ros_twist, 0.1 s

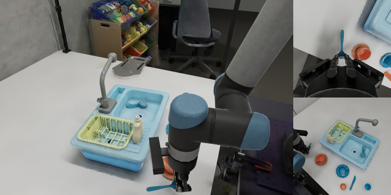R 335 180 84, 0 -7 -100, 48 -87 6, 21. Camera 282 541 642, 31 -75 -59, -92 -39 0

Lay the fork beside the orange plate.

twist: {linear: {x: -0.002, y: 0.000, z: -0.045}, angular: {x: 0.13, y: -0.09, z: -0.33}}
gripper: {position: 0.000}
